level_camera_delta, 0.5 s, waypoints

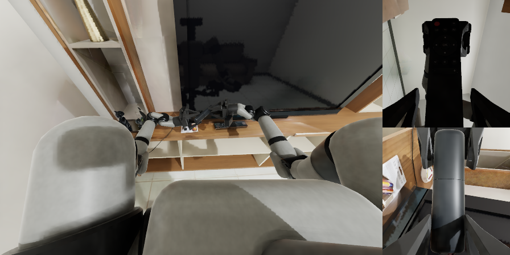R 104 360 472, -95 24 19, -24 -97 4, 36. L 36 373 431, 98 -22 0, -22 -97 4, 57. Base. Camera 543, 0 72 69, 100 1 0

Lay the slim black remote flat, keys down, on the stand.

R533500499488507496490 L484516487515503506501 B500500501
